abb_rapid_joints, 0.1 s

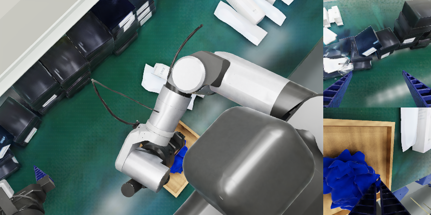R joints -85 -8 96 -89 -79 93 14, 196 -48 59, 2 -44 -90, 4 -89 45, 9. L joints -2 29 23 -126 47 75 101, 430 321 215, 76 -21 -62, -26 -97 1, 103. Camera 142 83 1311, 13 -14 -98, -73 -68 0
T_ROB_R: MoveAbsJ [-84.7,-7.8,95.9,-89.1,-78.8,93.3,13.7], vmax, fine, tool0;
T_ROB_R: g_MoveTo 8.9;
T_ROB_L: MoveAbsJ [-2.0,28.7,23.0,-125.7,47.0,74.8,101.5], vmax, fine, tool0;
T_ROB_L: g_MoveTo 103.4;

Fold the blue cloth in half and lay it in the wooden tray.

T_ROB_R: MoveAbsJ [-86.1,-6.9,97.7,-88.4,-80.0,92.4,13.7], vmax, fine, tool0;
T_ROB_R: g_MoveTo 0.0;
